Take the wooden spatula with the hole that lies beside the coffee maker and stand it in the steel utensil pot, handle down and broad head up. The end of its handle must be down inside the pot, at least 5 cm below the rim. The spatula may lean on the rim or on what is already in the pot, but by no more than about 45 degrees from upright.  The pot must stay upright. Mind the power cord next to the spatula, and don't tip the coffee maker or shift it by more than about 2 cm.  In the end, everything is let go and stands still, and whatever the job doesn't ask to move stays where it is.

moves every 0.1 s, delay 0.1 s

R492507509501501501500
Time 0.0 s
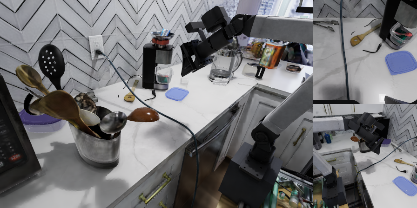C532 R536564414446567551566497575074

R484514518502503502500
R476522527503504502500
R473532531502505502500
R473536531502506501500
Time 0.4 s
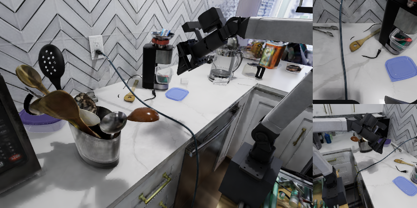C532 R530566420445563554568496574074

R480528522502505501500
R479524523503505502500
R477524525504505503500
R473530529503506503500
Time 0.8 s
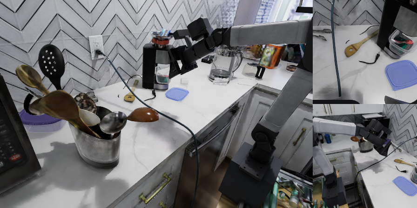C532 R523572428446560559571496570074

R480529521501505501500
R480528521502505502500
R478525523503505503500
R473528527504506503500
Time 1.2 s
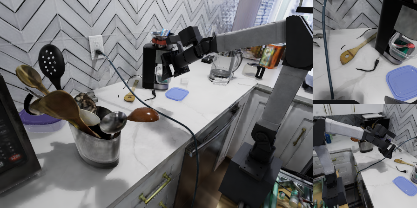C532 R517579435447557563574495567074

R479526520502504502500
R478523522503505502500
R475516526504505504500
R470517532505506505500
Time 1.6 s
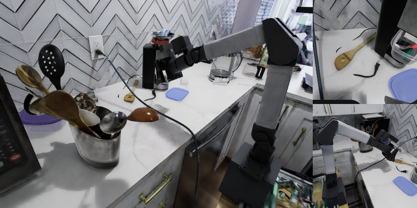C532 R511587442449556566577494564074

R476516523504505504500
R477519521504505503500
R475520522504506503500
R469522529505506504500
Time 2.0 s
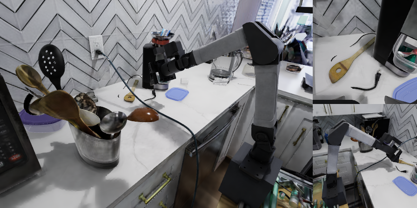C532 R505592449451552570579494561074

R477519521503505503500
R478520520503506503500
R476519521503508503500
R468520526505509504500
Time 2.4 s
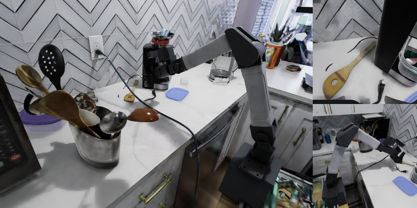C532 R497597458453547575583494555074

R466525526504510503500
R468528525504511502500
R470527524503511502500
R471525524503511501500
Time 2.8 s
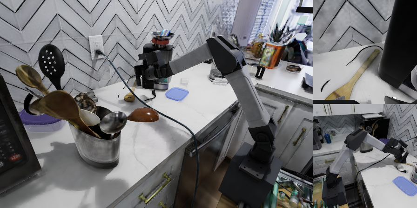C532 R485602467458541581588495548074

R474524521503510501500
R478525517501509500500
R488528509499507497500
R491530506497506496500
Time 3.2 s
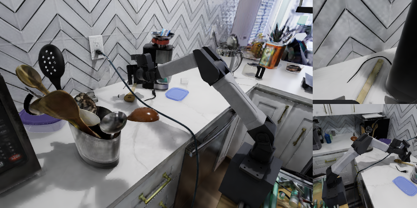C532 R476603474462534586591497541074

R494531504496504495500
R493530503496503495500
R495531500496503494500
R496532499496502494500
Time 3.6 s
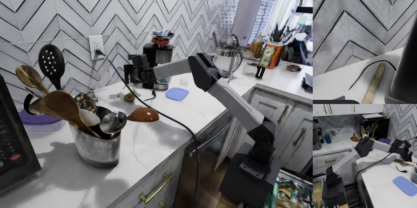C532 R472604478465532588593498538074

R497532497495502494500
R497532497495501494500
R497531498495502494500
R498530497496501494500
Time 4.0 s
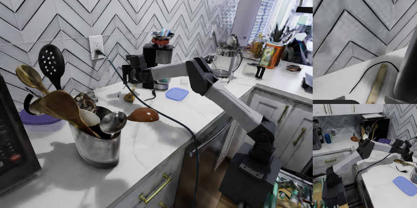C532 R469605480466531589593497537074

R500530495495501494500
R502531493495501494500
R502530493495501494500
R502528493496501495500
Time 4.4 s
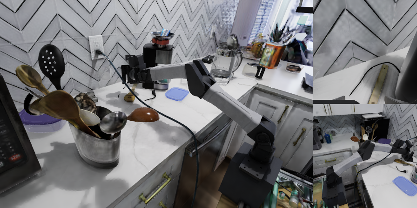C532 R469605481467532589593497536074

R502528493496500495500
R502527493496500495500
R502526493496500495500
R503522494496500496500
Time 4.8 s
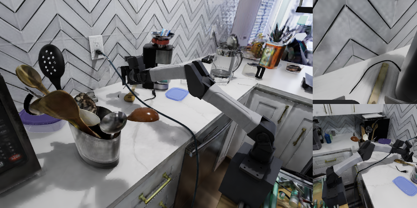C532 R469609480468534588593496536074

R503513497498500497500
R502504499
R501499501
R501498501
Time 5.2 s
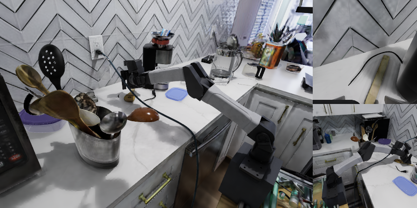C532 R469613478469537587593494536074

R500496501
R500496501
R499494502
R499492502
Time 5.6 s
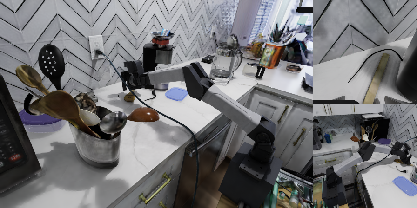C532 R470614478469538587593493536074

R499492502
R499492502
R499493502
R499493502
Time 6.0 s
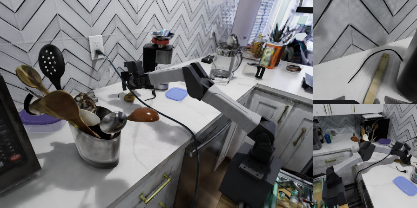C532 R469614478469537587593494536074

R499493502
R500493501
R500494502
R499494501
R499494501
R500497502499500500500
R502500503497500500500
R502502502497500500500
R502512499496500499500
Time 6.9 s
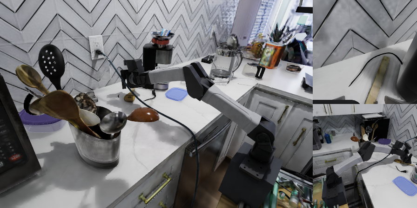C532 R468610479468535588593495536074

R504521498495500497500
R504522498495500497500
R503524498495500498500
R503527498496500498500
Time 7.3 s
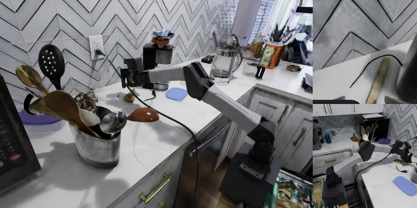C532 R469610479468536588593495536074

R503528498496500498500
R503531498496500497500
R503534498496500497500
R503535498496500498500
R503538498496500498500
R503540498496500497500
R504541498495500497500
R505544497495500497500
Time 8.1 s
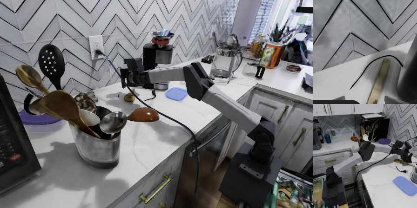C532 R468611479468535588593495536074

R504544497495500497500
R504540498495500497500
R504541498495500497500
R504541498496500498500
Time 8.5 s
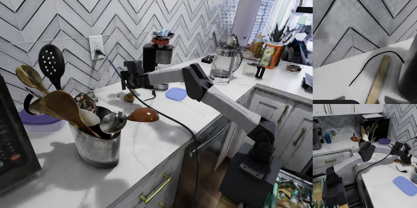C532 R469615479468536588593495536074

R503536498496500498500
R503536499496500499500
R504538498496500498500
R504539498496500498500
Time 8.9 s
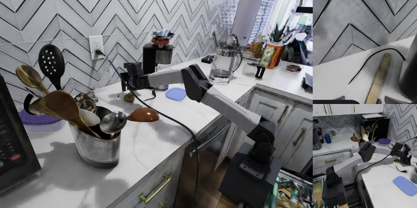C532 R468616479468536588593495536074

R504540498496500498500
R504541498496500498500
R505541497496500497500
R505539497495500497500
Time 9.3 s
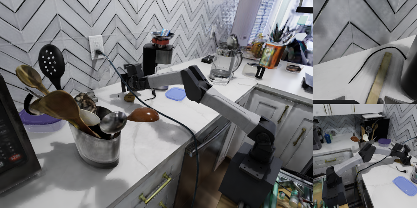C532 R468618479468536588593495536074

R505536497495500497500
R505534497496499497500
R505533497496500497500
R505533497496500497500
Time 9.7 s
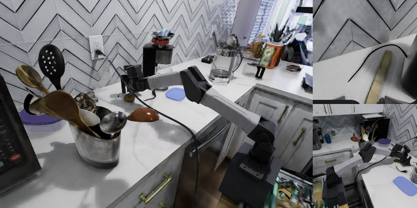C532 R468619479468536588593495536074

R505531497496499497500
R506529496495499497500
R500500500500500500500
hold
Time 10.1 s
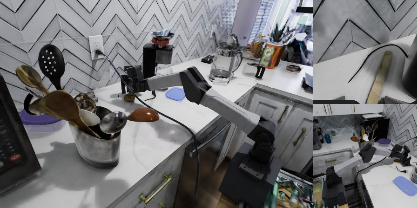C532 R468620480468534588593496535074

R501500499
hold
R503500499498500499485
R506500498496501498485
R510501496493501497479
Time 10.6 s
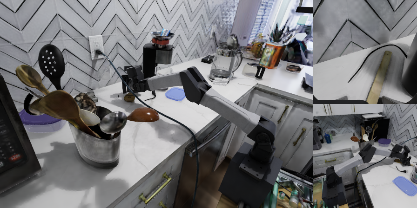C532 R469620480469534589594496534052

R511501492490500496492
R517501491488501494481
R514501486486500494500
R520502486485501492485
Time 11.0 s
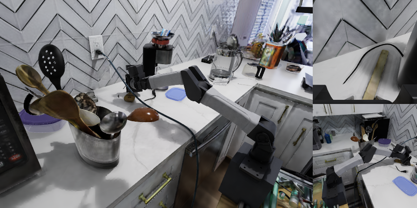C532 R471620481471538588595498533028

R518502483485501491500
R518502484487501491495
R516502483488501491496
R518502483489501491495
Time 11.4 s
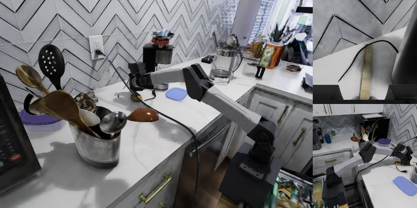C532 R474620480472545585595499532022

R518502483489501491500
R518502482489500491500
R519502483489500491500
R517502484491500491481
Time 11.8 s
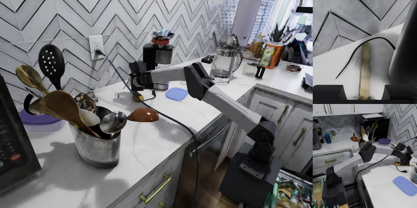C532 R475620479473549583595499531018

R516502484492500492481
R515502486493500492484
R514502487493500492485
R512501488494500493485
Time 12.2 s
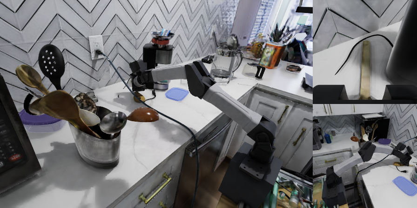C532 R476620478474551582595499531016

R511501488494500493490
R510502489495500494490
R508502491496500495490
R506501494497499496490
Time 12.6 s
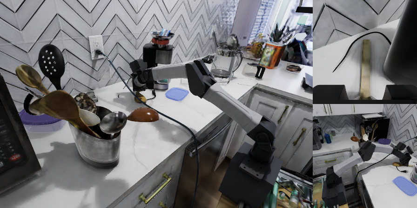C532 R479620476477555580595497530016

R503501496498499497490
R501501498
hold
hold
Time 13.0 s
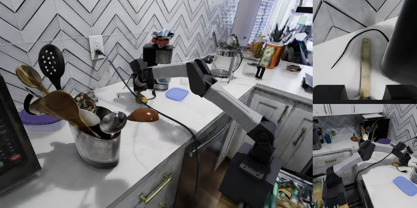C532 R480620475478557579595496530016

hold
R504499493500497499490
R509497487500494500490
R517493478500490500490
R517488476502487502490
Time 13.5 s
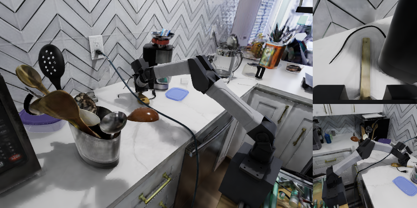C532 R485620470477560577594493533016

R515481476503485504490
R513474478504484506490
R504472488505488508490
R504461489506488510490
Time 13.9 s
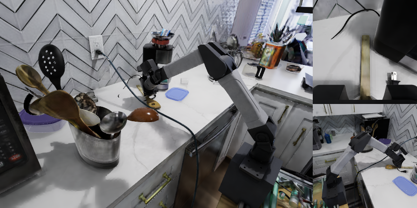C532 R495619459471565570588490546016

R504449488506488512490
R506435483505489515490
R502422485504491519490
R491429497506495519490
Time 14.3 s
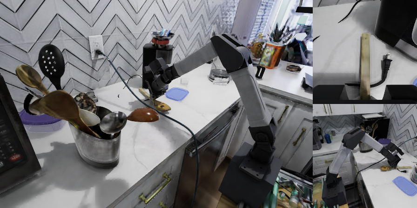C532 R503613448462569562583495556016

R487429497503498521490
R487432493498501523490
R490431485492504525490
R491423483490506527490
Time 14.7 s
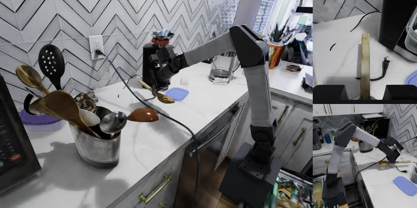C532 R504600443454568557582508557016

R489419482488507528490
R487418482487508529490
R485418482486508529490
R485417481486508529490
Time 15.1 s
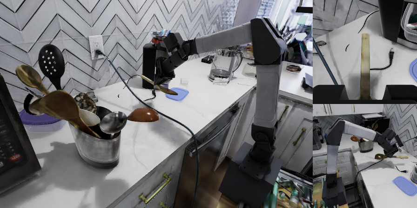C532 R505585434446570547582531548016

R484419479485508527490
R484421478485508526490
R483425475483507524490
R483429472482506522490
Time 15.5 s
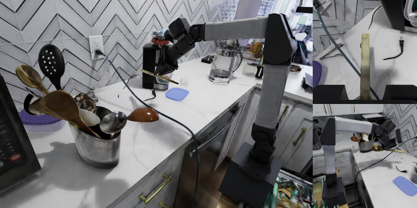C532 R504570425439570537579552533016

R482432470481505520490
R482433468480505519490
R481434465480505518490
R480436463479504518490
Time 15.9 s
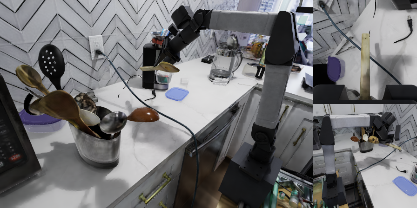C532 R503560417435572525576563516016

R481439463479504517490
R482442464478504517490
R481446465478504514490
R481449465478504512490
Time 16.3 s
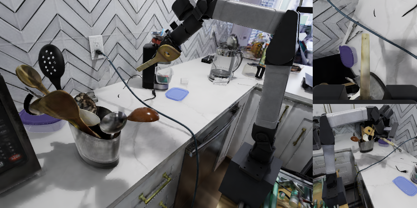C532 R500548403431572507571570494016

R479454466478503509490
R478464467477503506490
R478474468476502502490
R479479468476502500490
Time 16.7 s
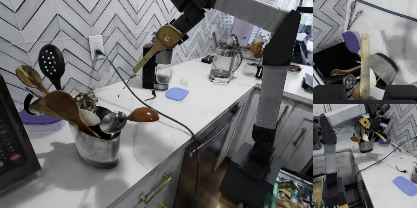C532 R497539391431571490571566476016

R479478467477502500490
R479477467477502500490
R482478478484502503490
R482478481486502504490
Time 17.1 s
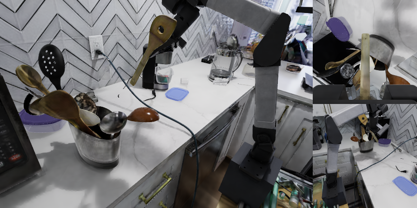C532 R495538380437573472577551461016

R482480484487502504490
R480479484488502505490
R481480489492502507490
R482481492493502507490
